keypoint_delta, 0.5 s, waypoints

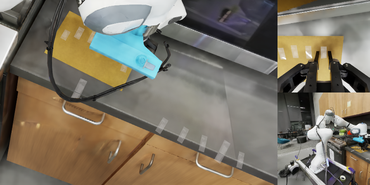R 217 838 518, 4 99 13, 93 1 -36, 21. Camera 1008, 27 86 43, 95 -30 0

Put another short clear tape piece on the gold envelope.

R509478484492501502509501495
